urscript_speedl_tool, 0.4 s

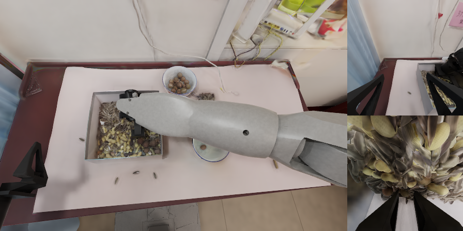R -79 568 264, -4 92 39, -100 0 -9, 29. L -296 358 61, -7 14 99, 100 0 7, 89. Camera 603, 9 92 38, 100 -10 0

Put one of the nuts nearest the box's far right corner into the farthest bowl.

speedl(in_tool([0.001, -0.007, 0.010, 0.01, -0.02, 0.02]), a=5) # right
rq_move(186) # right
speedl(in_tool([0.000, 0.000, 0.000, 0.00, 0.00, 0.00]), a=5) # left
rq_move(3) # left
